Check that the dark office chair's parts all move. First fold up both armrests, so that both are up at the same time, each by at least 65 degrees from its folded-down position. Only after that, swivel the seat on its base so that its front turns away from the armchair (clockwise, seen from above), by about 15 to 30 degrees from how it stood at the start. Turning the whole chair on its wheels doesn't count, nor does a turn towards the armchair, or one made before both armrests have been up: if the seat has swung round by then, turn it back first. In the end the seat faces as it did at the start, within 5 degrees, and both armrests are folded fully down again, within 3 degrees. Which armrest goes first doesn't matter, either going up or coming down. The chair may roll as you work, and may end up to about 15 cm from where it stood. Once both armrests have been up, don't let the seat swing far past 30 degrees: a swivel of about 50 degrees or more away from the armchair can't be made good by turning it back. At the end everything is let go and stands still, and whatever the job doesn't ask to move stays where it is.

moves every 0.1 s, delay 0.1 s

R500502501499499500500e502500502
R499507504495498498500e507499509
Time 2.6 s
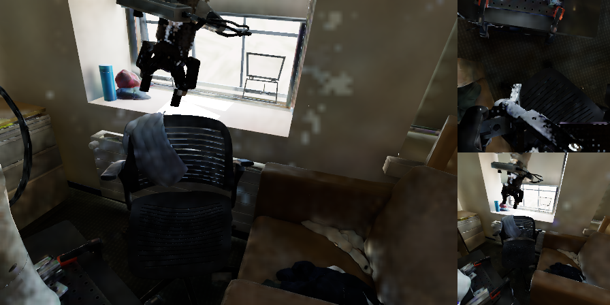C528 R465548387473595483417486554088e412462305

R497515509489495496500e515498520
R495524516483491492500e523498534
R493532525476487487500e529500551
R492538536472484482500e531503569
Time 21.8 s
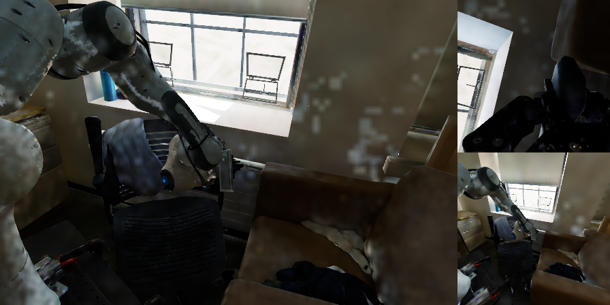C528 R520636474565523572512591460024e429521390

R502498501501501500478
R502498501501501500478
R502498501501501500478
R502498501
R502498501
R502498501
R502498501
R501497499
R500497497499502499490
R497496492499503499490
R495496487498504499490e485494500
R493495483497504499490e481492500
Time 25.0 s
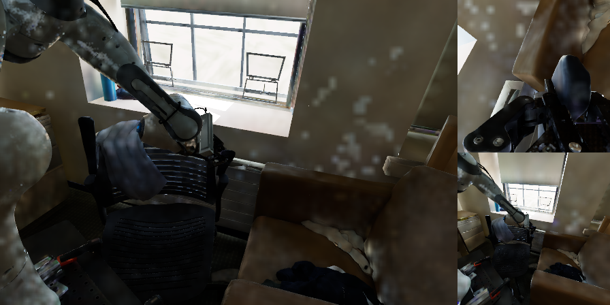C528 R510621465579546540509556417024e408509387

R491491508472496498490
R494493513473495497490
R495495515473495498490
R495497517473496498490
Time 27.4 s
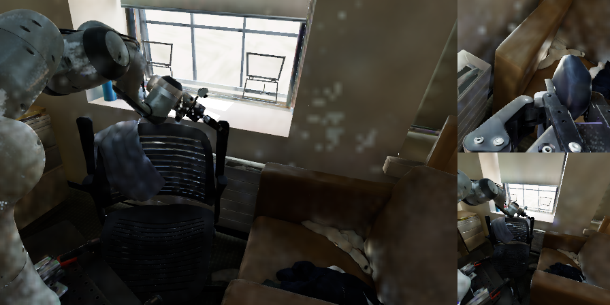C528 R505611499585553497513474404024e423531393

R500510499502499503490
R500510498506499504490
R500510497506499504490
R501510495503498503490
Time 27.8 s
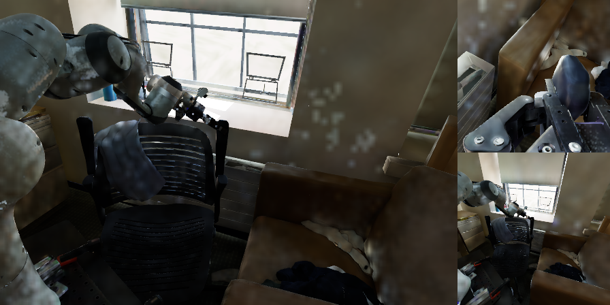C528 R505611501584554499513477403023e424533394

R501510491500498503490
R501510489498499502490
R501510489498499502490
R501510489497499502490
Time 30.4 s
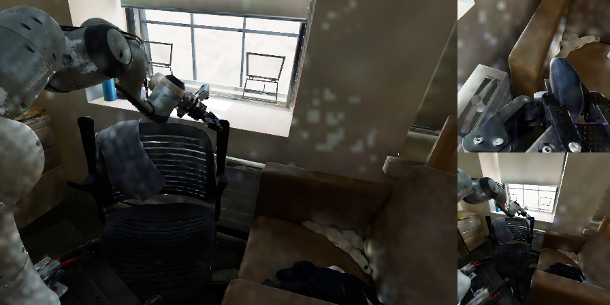C528 R506611501583556500502498400025e425530393

R505507494503514502490
R508507488503512502490
R511507483503511502490
R515507478502513502490
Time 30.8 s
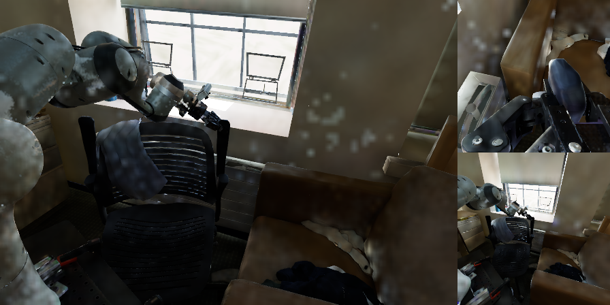C528 R507611501583555494493499400027e427538394

R518507472502515502490
R520507467502517502490
R520506465502518502490
R520505464502518502490
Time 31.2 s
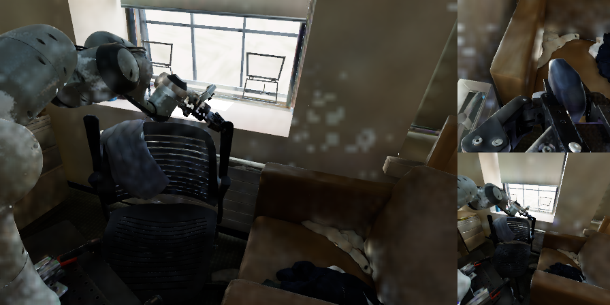C528 R511611496583555488486499401027e428538394

R518504463502518502490
R516504463502518502490
R514505461503519502490
R512505460503519502490
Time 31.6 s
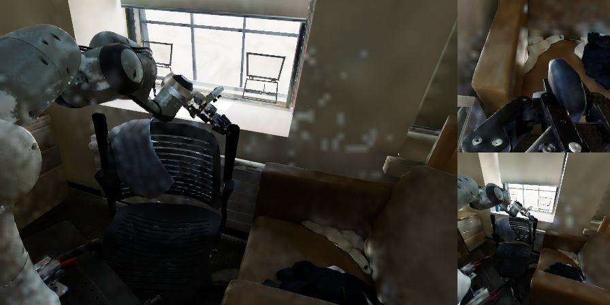C528 R517611489581555479476499403027e430538393

R511504459503519502490
R509504458503519502490
R505504465503516502490
R503504466503516502490
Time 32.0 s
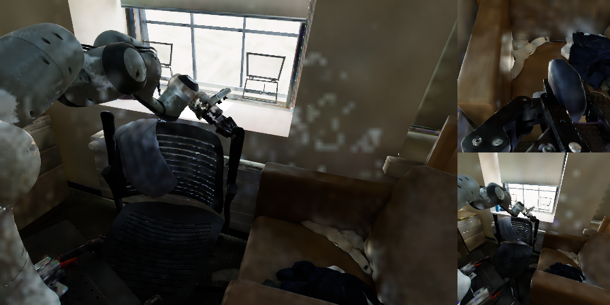C528 R521611482579555471466499406027e432537393

R501506467502515502490
R500506467502515502490
R499506471502514502490
R498505472502513502490
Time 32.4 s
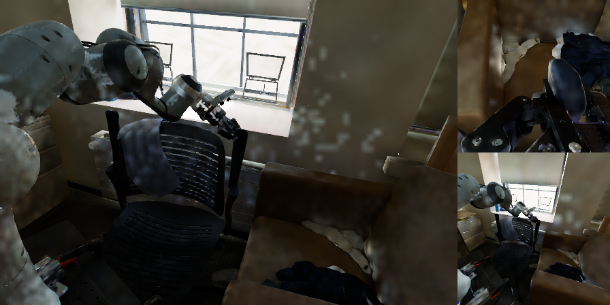C528 R523611477577555467461500408027e433535392

R497505474502513502490
R497505474502513502490
R497505473502513502490
R497504474503513502490
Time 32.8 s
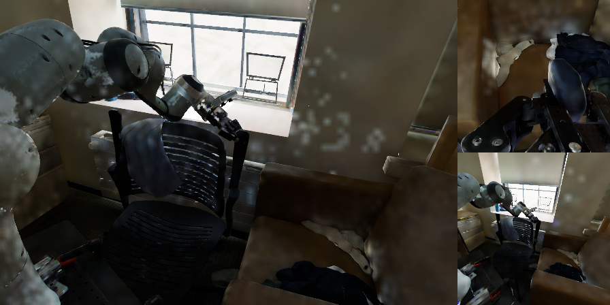C528 R524611474575555464457499410027e434535392

R497504474503513502490
R496504477503509502490
R495504480502505502490
R495504483502501502490
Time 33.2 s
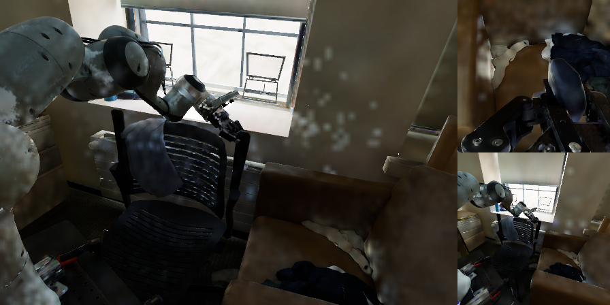C528 R525611471574555462454500411027e434533392

R494503484501498502490
R494503484
R494503484
R494502484
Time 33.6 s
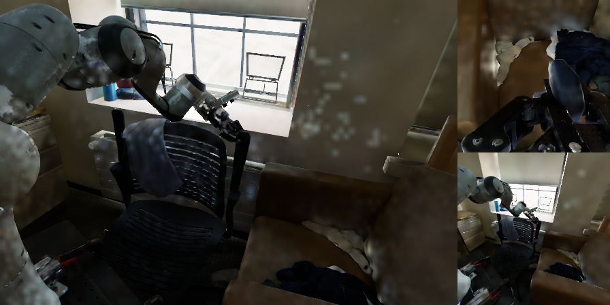C528 R525611471575557466458502409026e433527391

R494502485
R500500500500500500490
R500500500
hold
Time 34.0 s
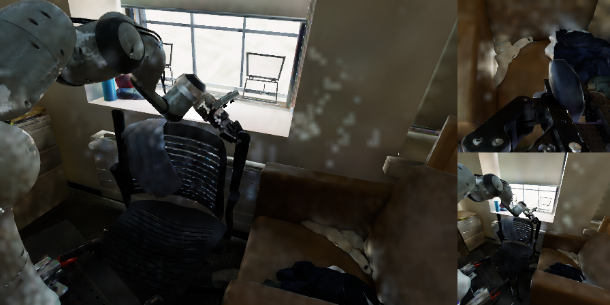C528 R525611470575557466458501409026e433525391

hold
hold
hold
hold
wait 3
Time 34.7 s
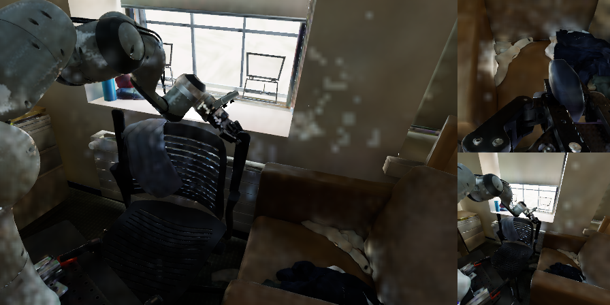C528 R525611470575557466458501409026e433525391

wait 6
R499500499500498501490
R498500496499496501490
R498500495498492501490
R498500494497489501490
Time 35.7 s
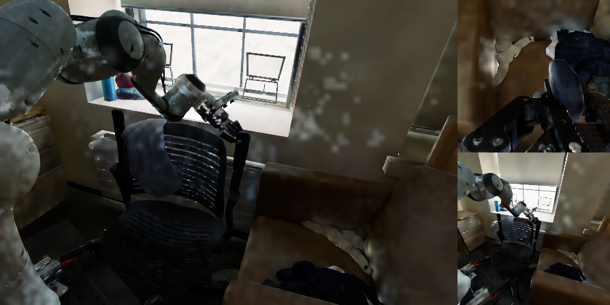C528 R525611470575558467460501409026e433523390

R498500494496487501490
R498500494496487501490
R498499494495486501490
R498499494495485500490
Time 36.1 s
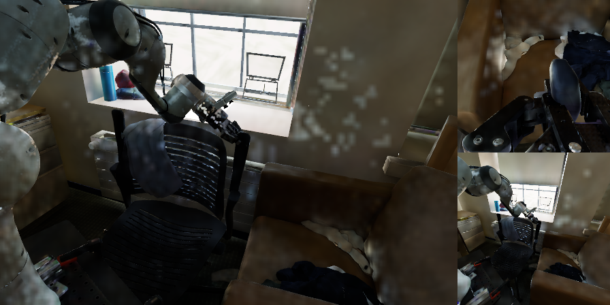C528 R525611470577558475470500405025e432517389

R498499495494484500490
R498499496494484500490
R498499497494484499490
R499498497493483499490
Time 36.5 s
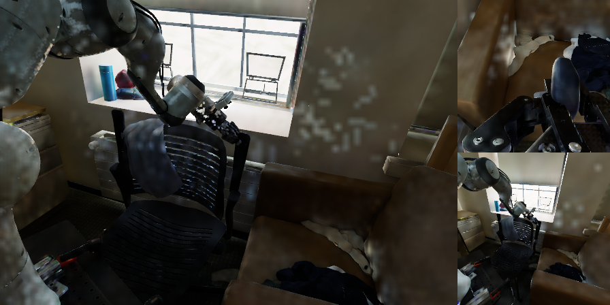C528 R524611469579559484481498402025e432511386

R499498501493484499490
R500498503493485499490
R500497509493487498490
R500497515493488498490
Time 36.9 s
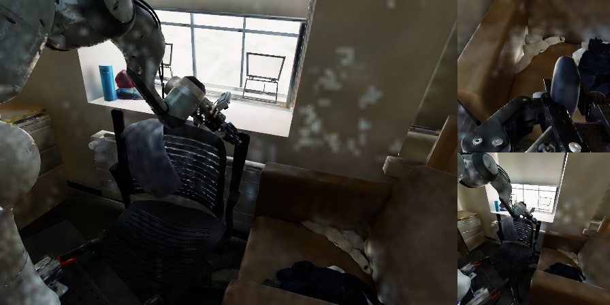C528 R524611470580559491492497400027e432507385

R498497520494487498490
R497498524494486498490
R495498530494485497490
R493498534494484497490
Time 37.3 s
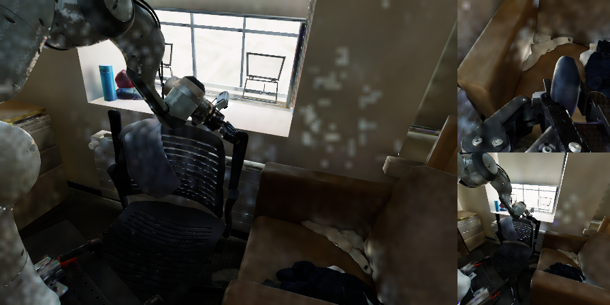C528 R523611473580559497499496400027e431507385

R492498537494483497490
R491498540495482496490
R491497541495482496490
R492499542495483496490
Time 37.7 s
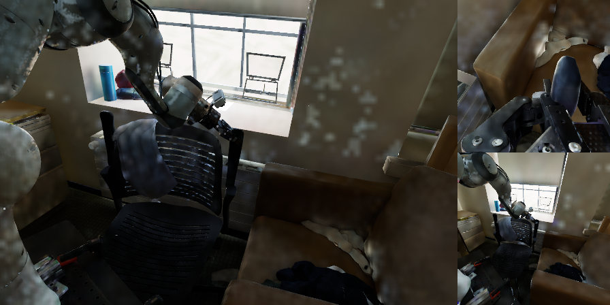C528 R519611479580560505509496401027e431507385

R492498542495483495490
R492498542496483495490
R493498540496483495490
R494498537496484495490
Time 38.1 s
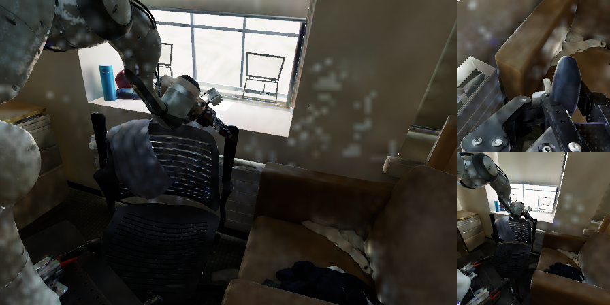C528 R514611487579560514520496402028e430508385

R496498534496486495490
R500498528496489495490
R501499525496490495490
R502499524496490495490
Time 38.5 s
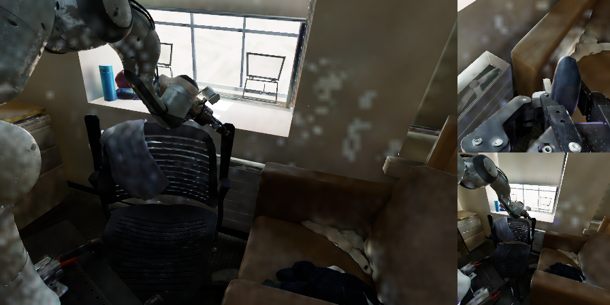C528 R511611492577560520528496404028e430509386

R501499524496490495490
R501499525496490495490
R502500522496491494490
R502500522497491494490
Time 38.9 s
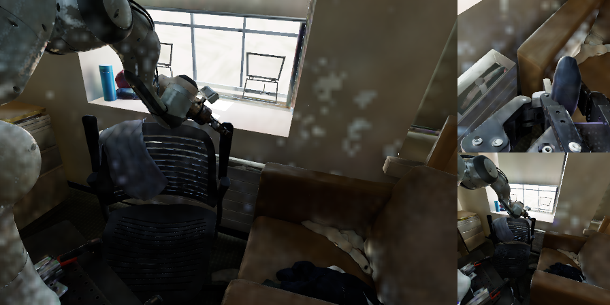C528 R509611494577560522531496405028e430510386

R502500522497491494490
R503500520496494494490
R505500518496497495490
R506500516496501495490
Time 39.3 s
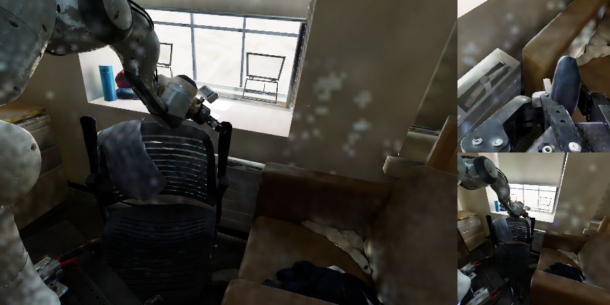C528 R508611496576560524533496406028e429510387

R507502515496505495490
R507504514496508495490
R507504513496509496490
R507504514497505497490
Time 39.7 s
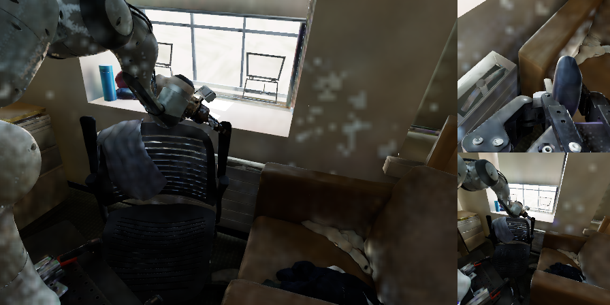C528 R508611497579559519527494404026e429513387

R507504513497502498490
R507505512497500498490
R508502510497500498490
R500500500500500500490
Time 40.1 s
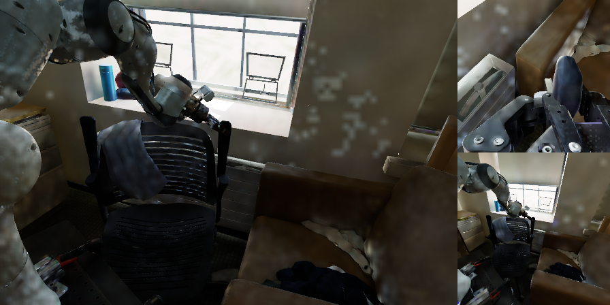C528 R507611498580558516524494403024e429515389

hold
hold
hold
hold
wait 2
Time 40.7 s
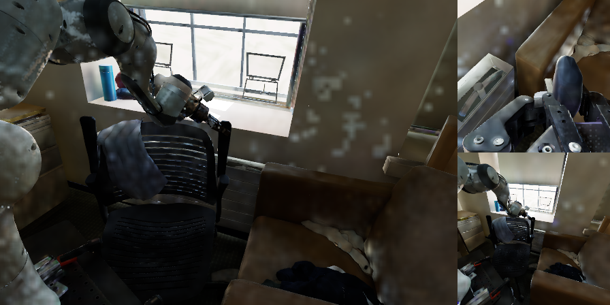C528 R507611498580558516523494403024e429515389

hold
hold
hold
hold
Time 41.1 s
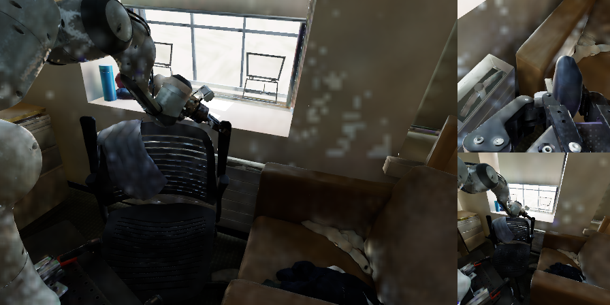C528 R507611498580558516523494403024e428515389

hold
R499499499502502501490
R499497497505504501490
R498499493510506502490
R498500489514507503490
R498501482518508504490
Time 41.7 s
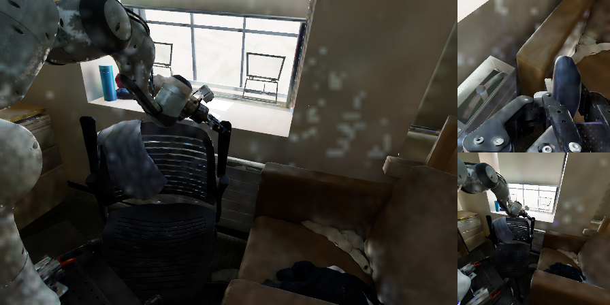C528 R507611497580557517521498402024e427514389

R498501476521508504490
R498503470526508505490
R497504466528508506490
R497506465527506506490
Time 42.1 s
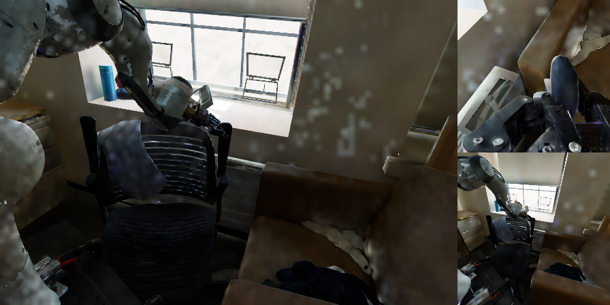C528 R508610492581554522516517403026e424510387

R497507465526504506490
R497508467524503506490
R496509469523503506490
R496509471522502506490
